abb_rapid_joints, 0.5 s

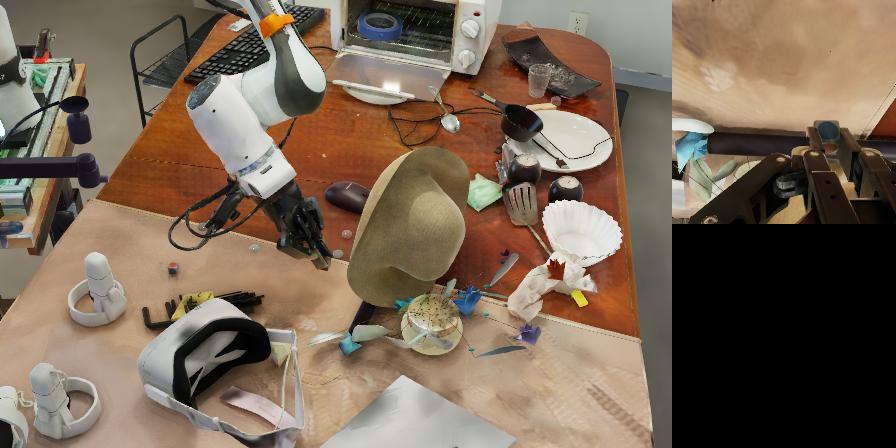R joints 1 56 -33 -100 111 160 -96, 599 -382 69, 50 -22 -84, 35 93 -4, 18. Camera 560 -1400 1009, 5 76 -65, 100 -6 0
MoveAbsJ [1.2,56.4,-32.5,-99.8,110.8,159.7,-96.0], vmax, fine, tool0;
g_MoveTo 18.3;

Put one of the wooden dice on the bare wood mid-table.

MoveAbsJ [9.0,45.9,-32.8,-114.2,114.6,157.1,-106.8], vmax, fine, tool0;
g_MoveTo 8.7;
